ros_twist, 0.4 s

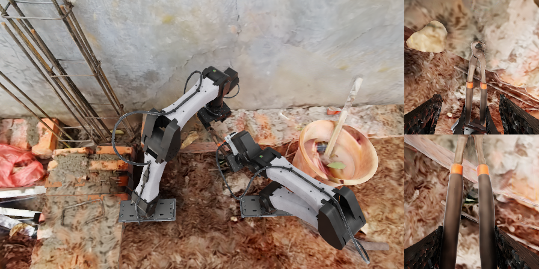R 186 -109 49, 43 25 -87, 49 -87 -1, 56. L 292 -35 135, -6 -2 -100, 49 -87 -1, 66. Camera -177 32 948, 46 -2 -89, -4 -100 0

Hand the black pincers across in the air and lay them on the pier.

right_twist: {linear: {x: -0.002, y: 0.024, z: 0.002}, angular: {x: 0.02, y: -0.01, z: 0.09}}
right_gripper: {position: 0.015}
left_twist: {linear: {x: 0.000, y: 0.000, z: 0.000}, angular: {x: 0.00, y: 0.00, z: 0.00}}
left_gripper: {position: 0.066}
